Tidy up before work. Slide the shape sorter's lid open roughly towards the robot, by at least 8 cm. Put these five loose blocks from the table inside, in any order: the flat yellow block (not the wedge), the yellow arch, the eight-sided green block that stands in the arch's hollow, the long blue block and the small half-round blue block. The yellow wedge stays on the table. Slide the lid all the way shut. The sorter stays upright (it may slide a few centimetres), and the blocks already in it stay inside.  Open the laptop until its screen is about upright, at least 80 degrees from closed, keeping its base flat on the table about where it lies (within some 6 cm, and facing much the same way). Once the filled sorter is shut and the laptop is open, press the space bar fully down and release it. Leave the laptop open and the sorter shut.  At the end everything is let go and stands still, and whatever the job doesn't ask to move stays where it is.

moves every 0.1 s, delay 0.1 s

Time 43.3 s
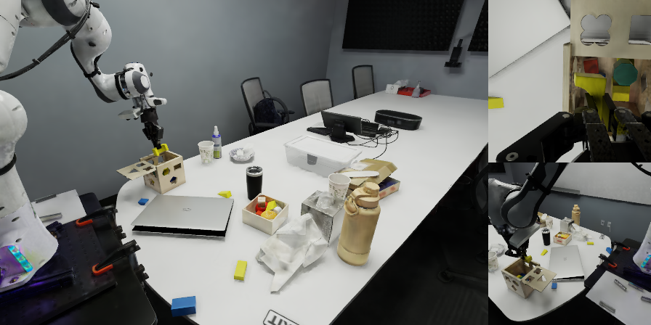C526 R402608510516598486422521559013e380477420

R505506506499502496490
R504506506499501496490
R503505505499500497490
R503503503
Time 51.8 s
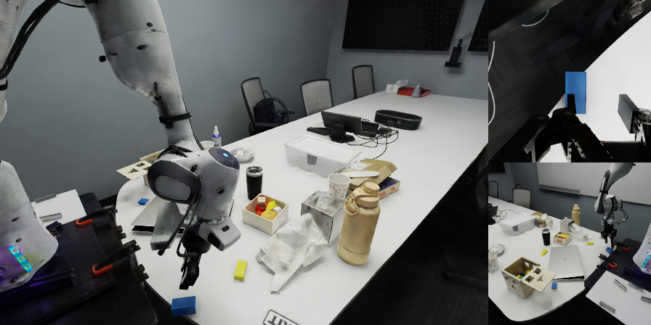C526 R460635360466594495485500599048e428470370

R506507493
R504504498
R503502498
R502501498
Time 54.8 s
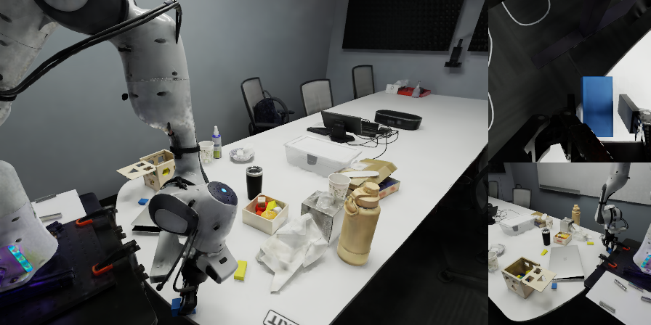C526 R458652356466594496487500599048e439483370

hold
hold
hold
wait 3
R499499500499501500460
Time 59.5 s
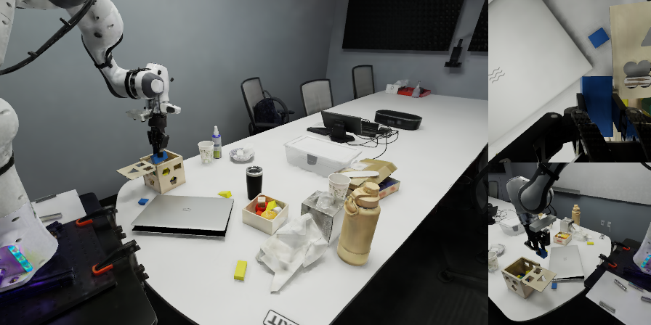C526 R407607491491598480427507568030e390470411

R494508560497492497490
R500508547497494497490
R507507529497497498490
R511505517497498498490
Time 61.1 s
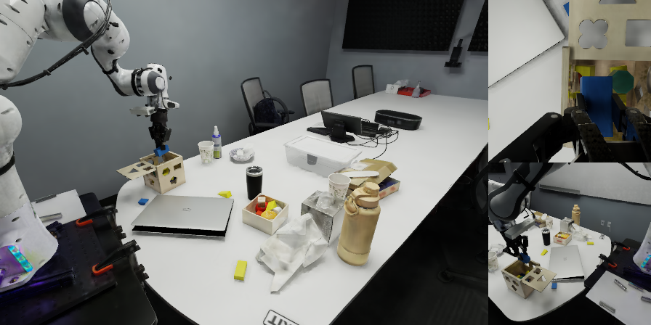C526 R404609511496597476421512560030e389485423

R500499498
R500499498
R500499498
R500499498
R500499498
R501509498
R501519497
R502533496
R502544497
R503547499
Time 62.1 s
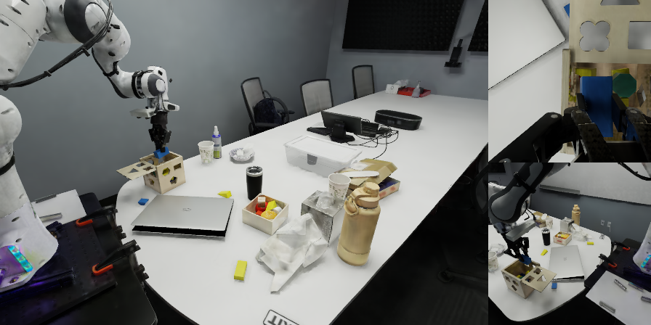C526 R403613510496597475421512560030e389486424

R503544500
R503536502
R504528505
R504523507
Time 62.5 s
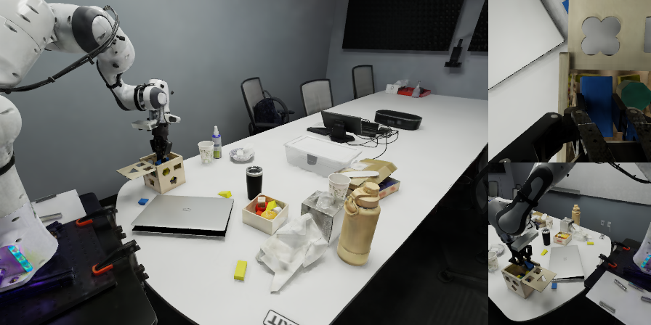C526 R403625508496597474421512560030e390492427

R504520508
R504516508
R504512508
R505508508
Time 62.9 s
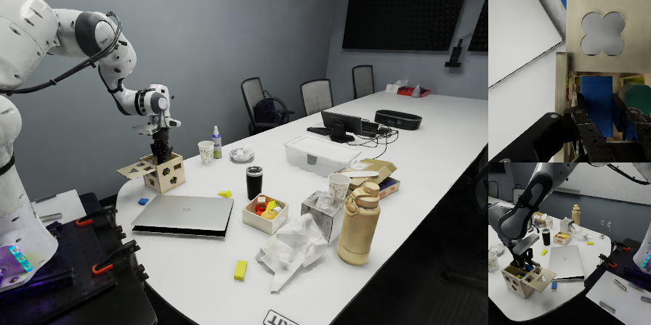C526 R403629507495597475421512560030e390494428

R505506508
R504506508
R503506506
R502505504
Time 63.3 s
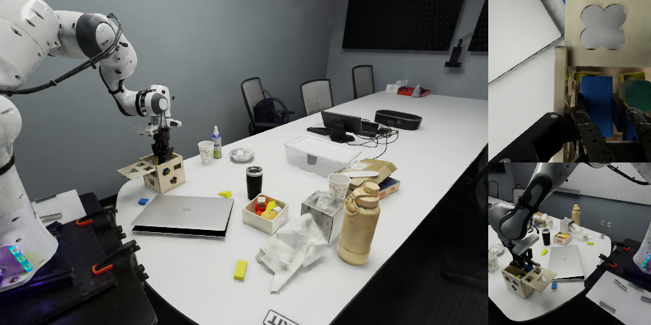C526 R404630509496597476421512560030e390495428

R501503502
hold
hold
hold
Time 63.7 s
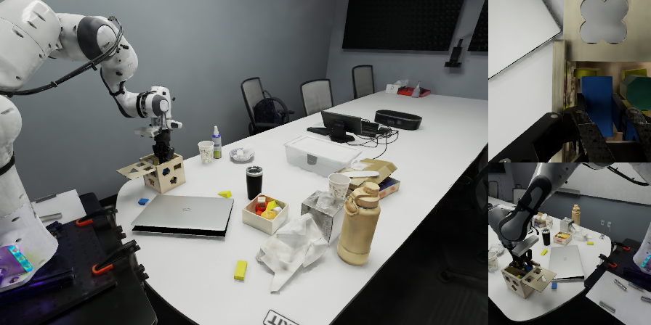C526 R405631510496597476421512560030e390497429

hold
hold
hold
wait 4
R499499499500501500514
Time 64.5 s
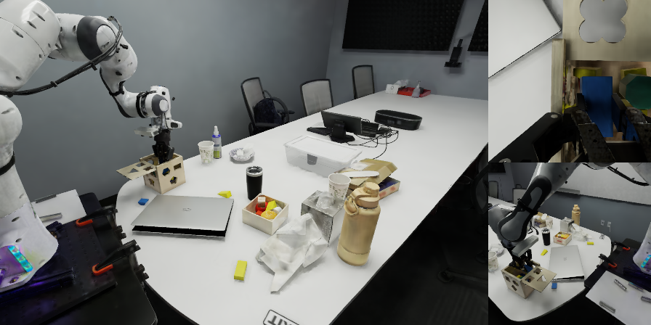C526 R405631510497597477421512560030e390497429

R499499499500501500509
R499499499500501500509
hold
hold
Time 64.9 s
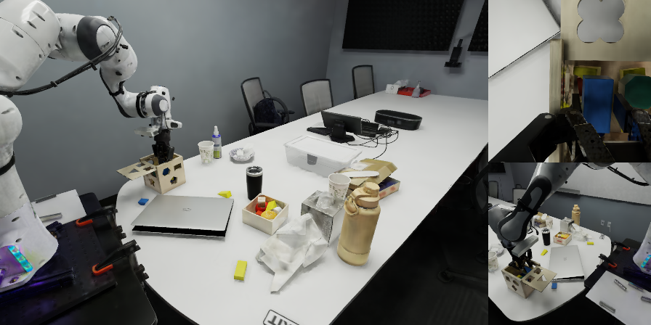C526 R404631510497597477421512560039e390497429

hold
hold
hold
hold
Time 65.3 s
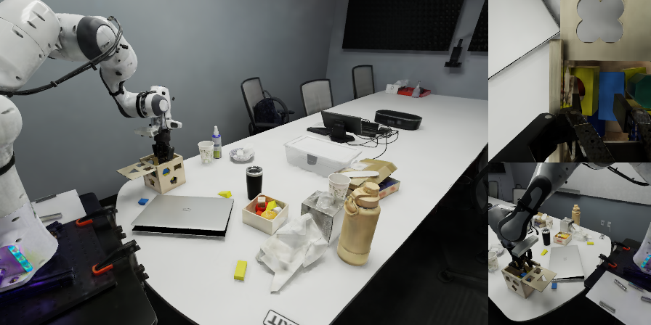C526 R404631510497597477421512561039e390497429

hold
hold
R500489501
R500479503
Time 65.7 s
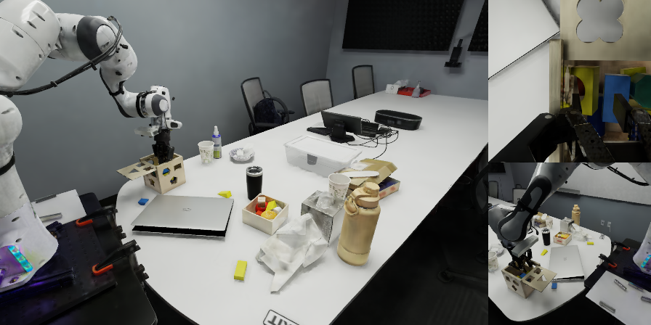C526 R404631510497597477421512561039e390496429

R500460506
R500446507
R507450493502495500500
R515461480505491500500
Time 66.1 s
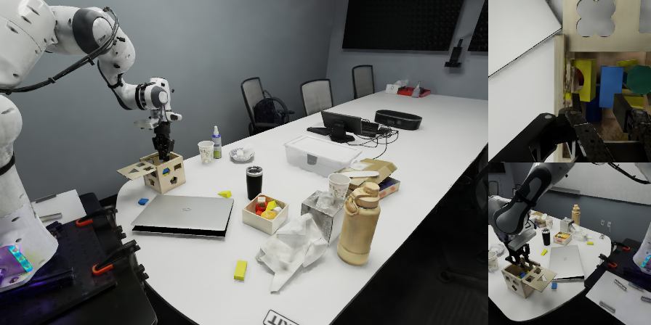C526 R406621513498598478421512561039e390491427

R526480457507487500500
R536494440508486499500
R544501427508487499500
R545503420507487499500
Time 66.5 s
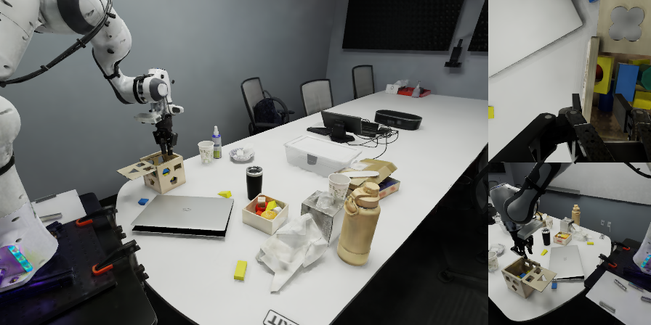C526 R414614504501599485417509555039e391480419

R544501418507487499505
R543500419507488499505
R542499421507488500506
R542499423508488500500
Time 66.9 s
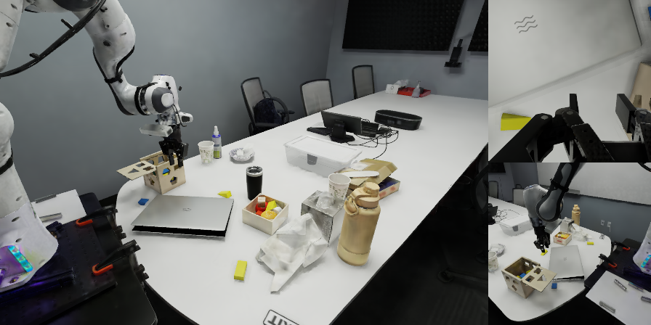C526 R429617481503600492412506548044e397470408

R543499425508487499500
R544499426508487499500
R543500428508487498500
R543500430508487498500
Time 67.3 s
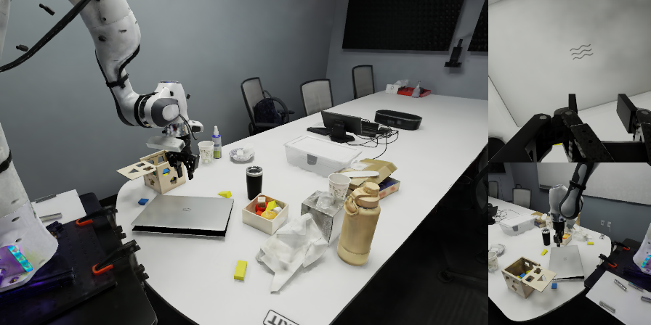C526 R443618458503600499408503540046e403464397

R542501433507488499500
R541502436507488499500
R542505439507489499505
R542508441507489499505
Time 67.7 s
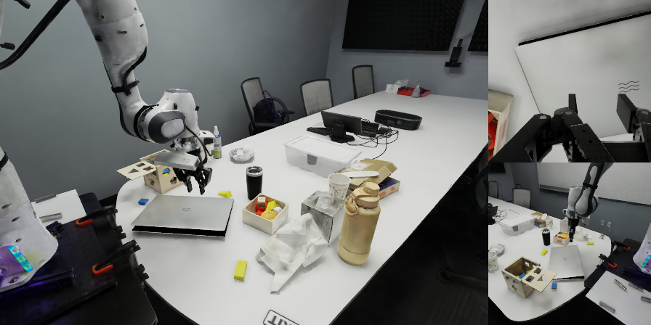C526 R457620435504600506405502532046e412462385

R543513442507490499500
R544519443507491499500
R545527444506492499500
R546533445505492500500
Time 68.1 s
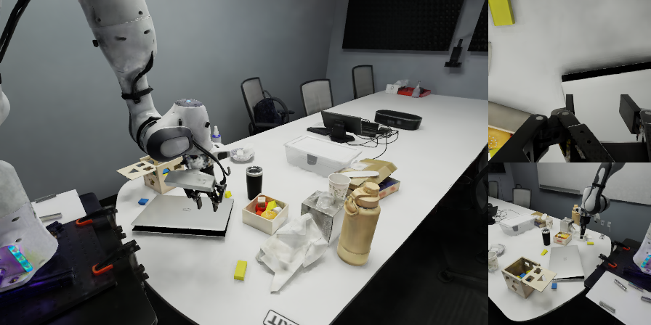C526 R470622414504599510404501526051e421464371

R549537448505493500500
R553540451506493499500
R551539457506494499500
R548538461505495499500
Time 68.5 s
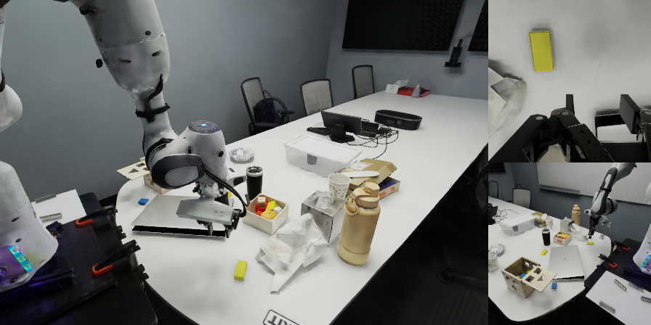C526 R481631393503599513403500523051e431470358

R539531474504495499500
R532524485504495499500
R523516498503495500500
R516510505503496500500
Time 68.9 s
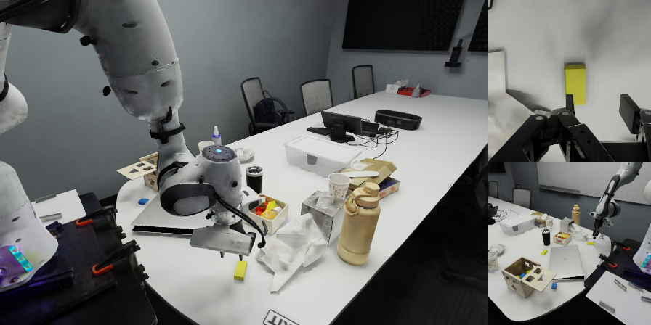C526 R489638382503599515402500522051e437478348

R513506507502496500500
R510504507502496500500
R510504505501496500500
R509504503501497500500
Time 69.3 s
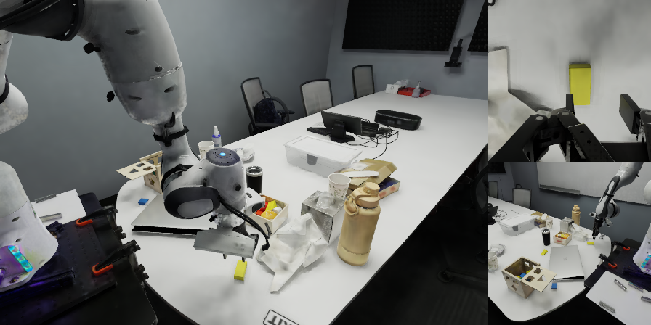C526 R491639382503599516402500521051e438480347

R508504502
R506504501
R503503501
hold
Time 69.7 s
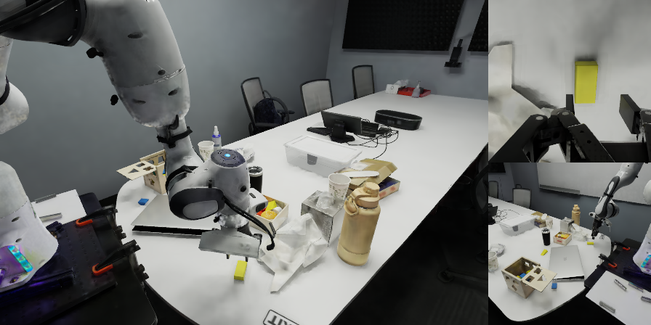C526 R493640383503599517402500519051e439481346

hold
hold
R499498500
R499498499
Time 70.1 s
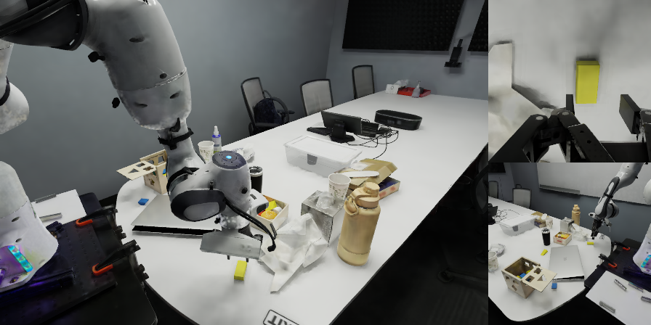C526 R493641383502598517402499518051e440483346

R499498499
R499498499
R499498499
R499498499
R499498499
R501507500
R502515501
R503526502
R504537504
R506538506
R507536507
R508530506
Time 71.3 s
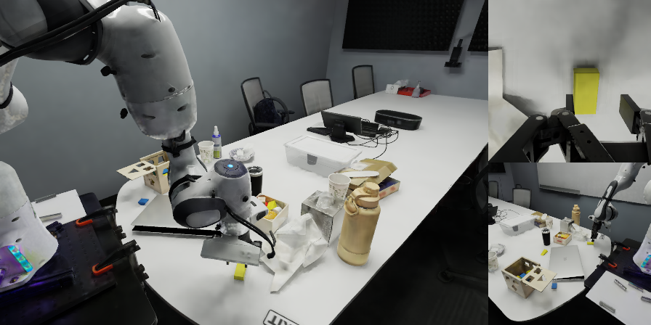C526 R492647384501599517402498518051e442487347

R508526505
R508519503
R507513502
R507509502
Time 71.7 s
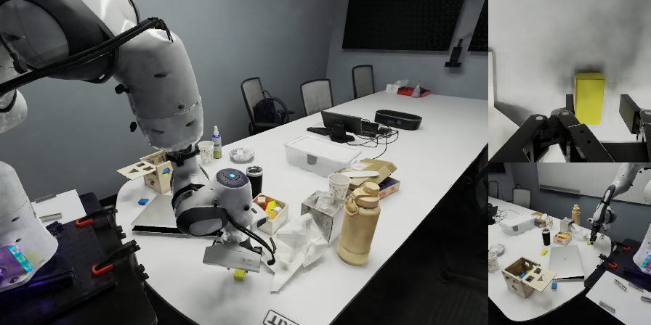C526 R493653385500599517402497518051e445492348

R506507502
R506507501
R505507501
R503507501
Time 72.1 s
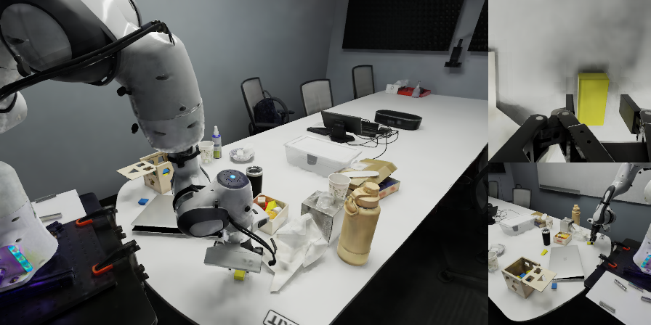C526 R494653385501599517402498518051e445493348

R502505501
R501503501
hold
hold
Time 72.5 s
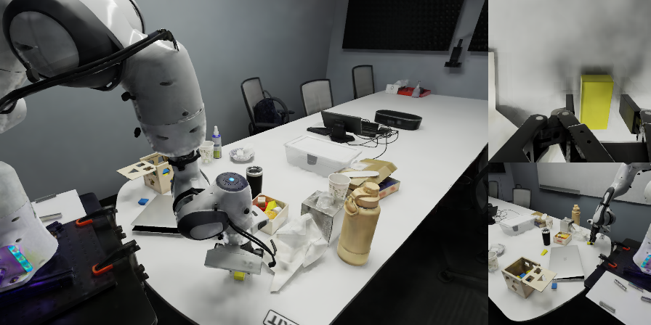C526 R494655385503599517402499518051e446495349

hold
hold
hold
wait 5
R499498500500499500460
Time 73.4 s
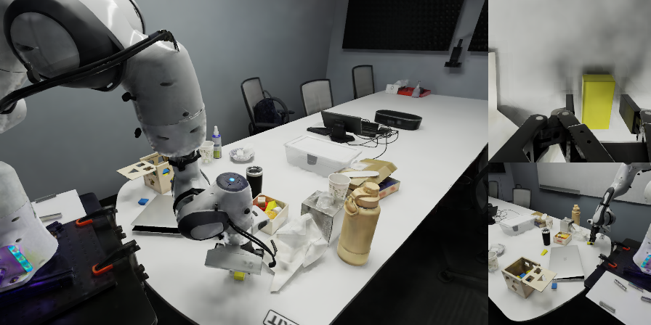C526 R494655385503599517402500518051e446495349

R499498500500499500460
R499498500500499500460
R499498499500499500461
R499498499500500500470
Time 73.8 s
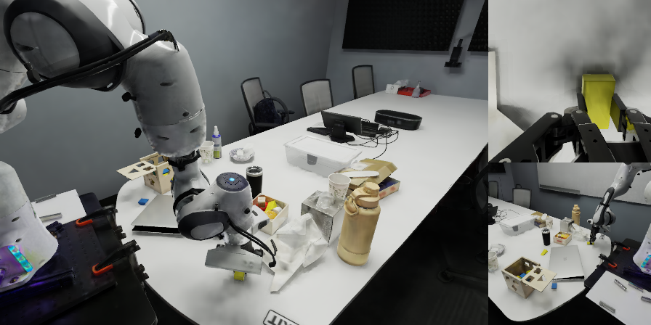C526 R494655385503599517402500518029e446495349

R499499499500500500471
R499499499500500500471
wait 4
R498490498
R498481497
R496465498500499500490
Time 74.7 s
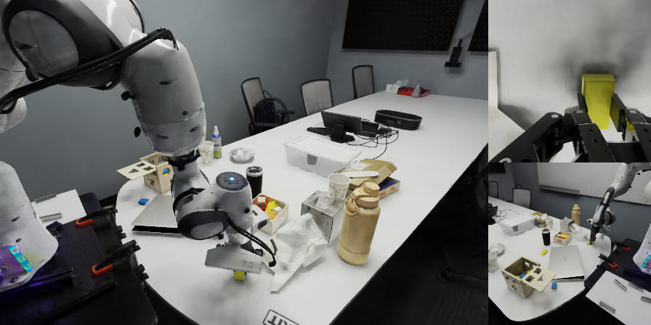C526 R495654385503599517402500518029e446493349

R492451501501498500490
R481439515501494501490
R470432528500490502490
R460433540499486502490
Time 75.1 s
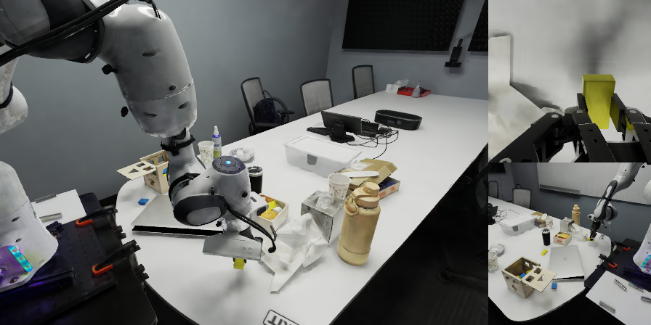C526 R494642387504598518401501516029e441484348

R453436548499483502490
R448448554498481501490
R446459556498480501490
R445472558498480501490
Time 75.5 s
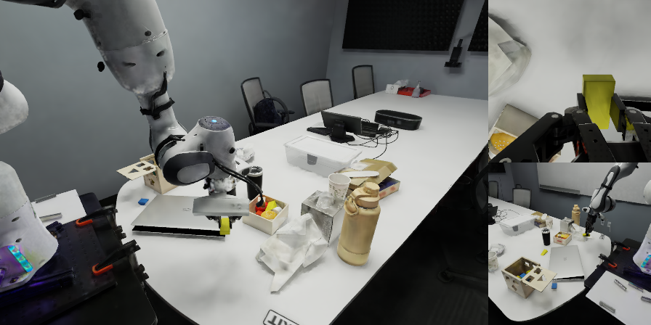C526 R481625403500598519400500500029e430470352

R446481562499479501490
R447487564499479500490
R449490566499479500490
R450491567499479500490
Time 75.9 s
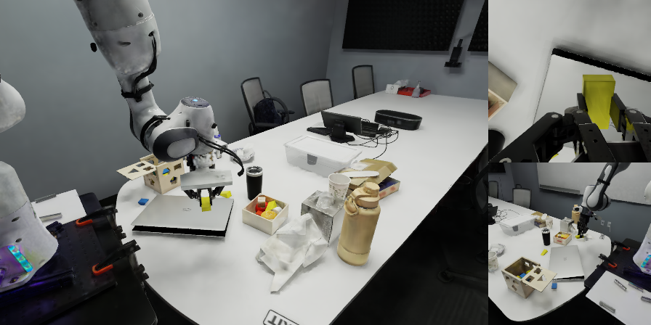C526 R464619422496598518402500478029e424464361

R451491568499480500490
R452490569499480500490
R454490570499480500490
R457490572499480499490
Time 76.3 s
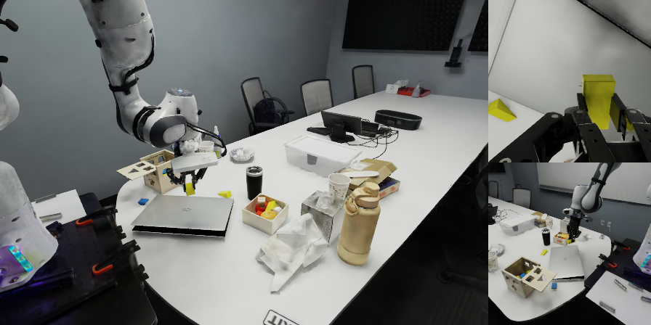C526 R447617442492598517410500457029e421463371

R458491574499480499490
R457493575499482500490
R456496578499483501490
R455499579500486502490
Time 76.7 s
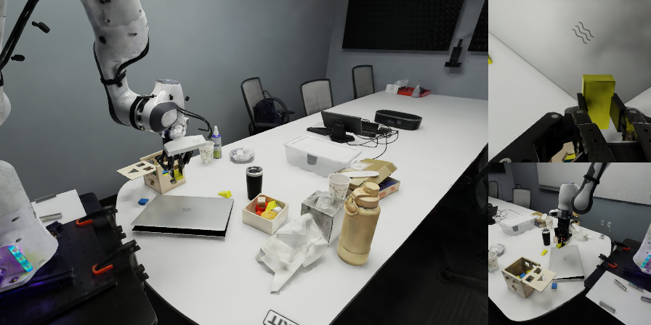C526 R432613462491599514421501438029e417464381

R454502581500488502490
R453504581500490502490
R452506582500492502490
R453507582500494502490
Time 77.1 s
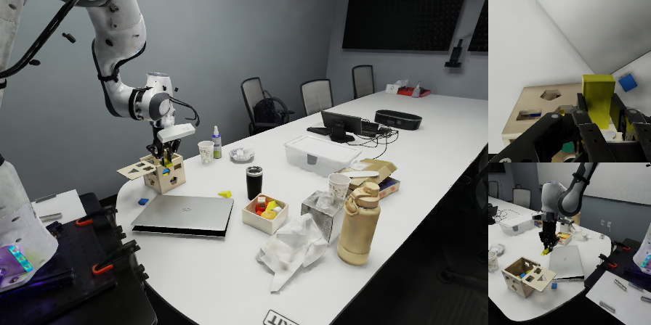C526 R416611482489599512431501428029e414467392

R454509582499495502490
R459510576499496501490
R464511571499497501490
R474511556
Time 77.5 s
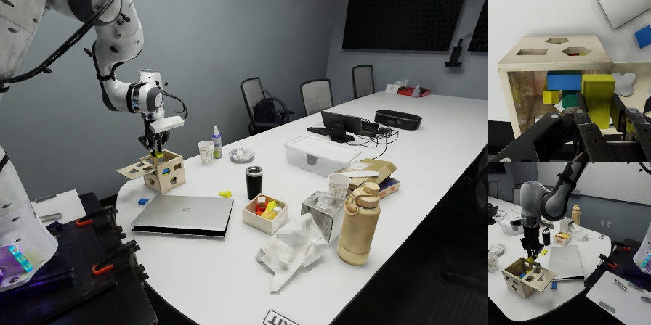C526 R400611503488599512436501423029e411474404

R483511543499499501490
R494510529
R500509519
R503508514
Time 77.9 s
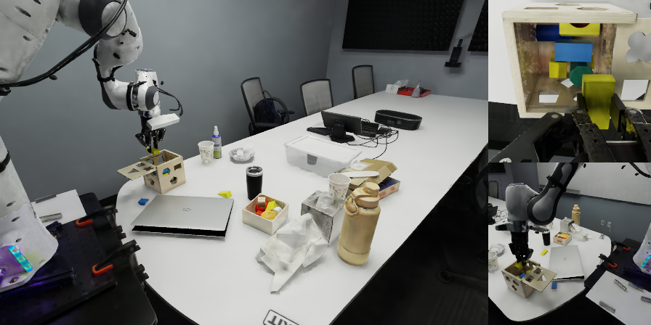C526 R394612513487598511438501422029e409479410

R502507511
R501506510
R500505510
R499504509
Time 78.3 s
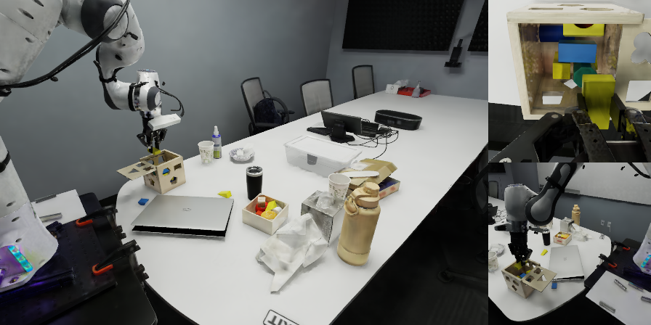C526 R395612514487599511438500422029e409480411

R499504507
R499503504
hold
hold
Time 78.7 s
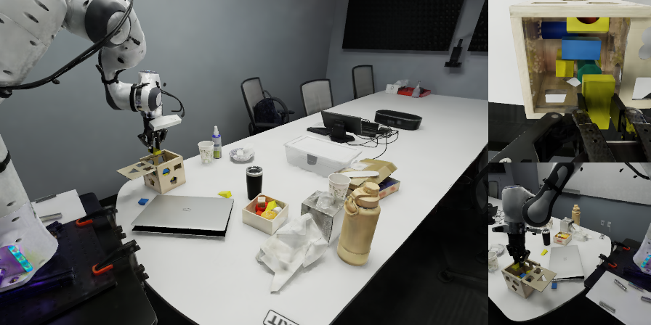C526 R395614516486598511437500422029e409482413

R501498498
R501498498
R500498498
R500498498
R500498498
R500498498
R500498498
R500498498
R500498498499506500490
R501498498498512501490
R501497498497523502490
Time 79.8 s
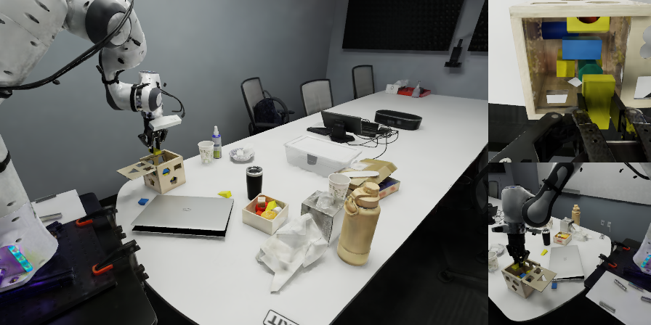C526 R395614516487599511435499424029e409483413

R500497498496531502490
R498497499495538503490
R497496500495542504490
R497496500495544504490
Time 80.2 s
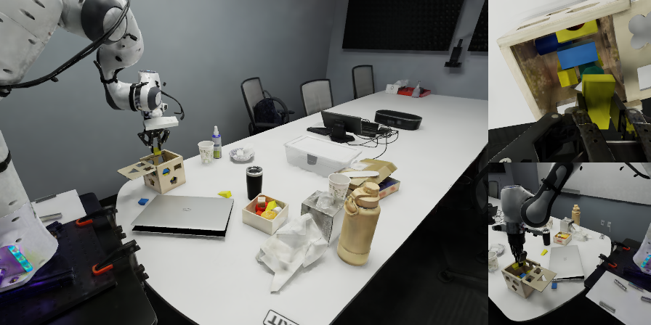C526 R396613516489599510415495448029e406481414

R498496500496545504490
R499497500496546504490
R499498500496546505490
R498499500496546505490
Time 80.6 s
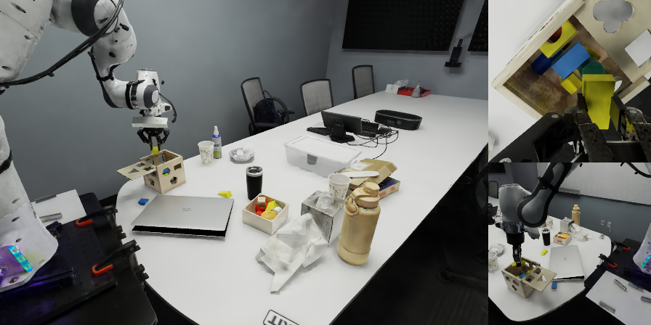C526 R396612517490599509401491492029e400479415

R498500500495546505490
R498501500495545504490
R498503501495545504490
R496514501496535504490
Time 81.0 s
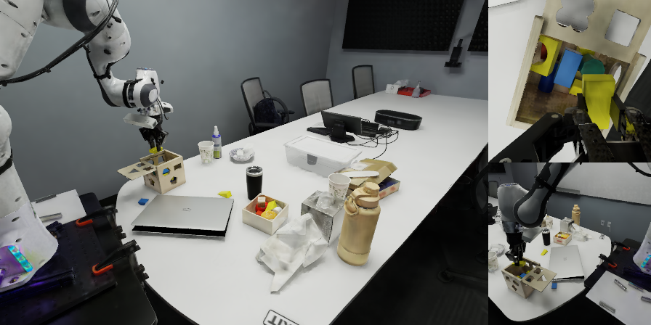C526 R396612517491599508408489538029e395478417

R495525501497525503490
R494535501499514503490
R494544502500508503490
R495543504501504503490
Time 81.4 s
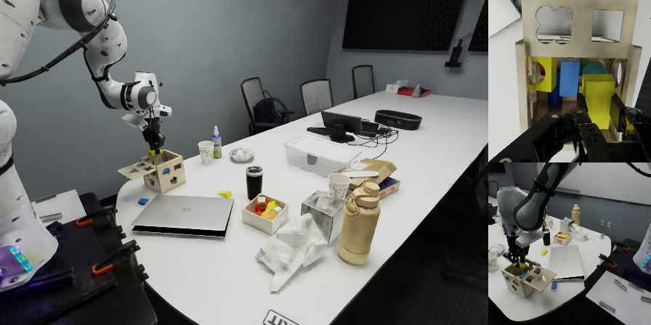C526 R395616516492599507420490559029e392479419

R496539505501503503490
R497533507501502502490
R497528508
R497521508
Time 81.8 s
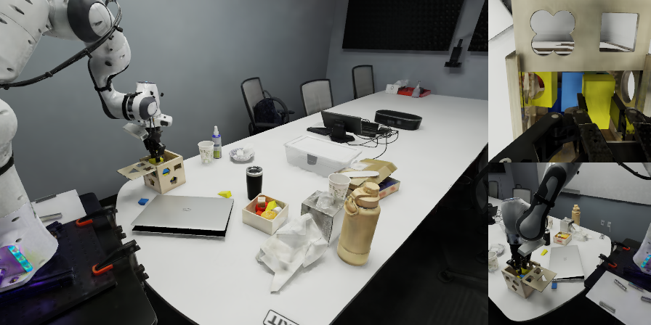C526 R395625515492599506421490561029e393484422

R497516508
R498512507
R499510506
R499509505
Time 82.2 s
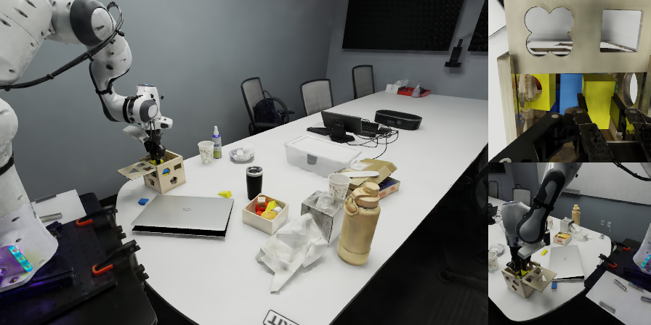C526 R394627516492599506421490561029e393486423

R498510505
R498509504
R498507503
R499504502
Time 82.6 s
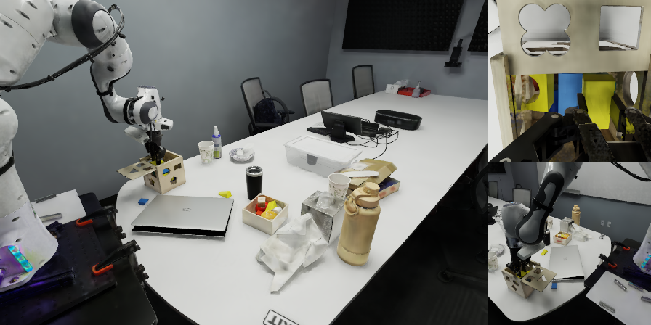C526 R394629516491599507422489562029e393487424

hold
hold
R501498500
R501498499
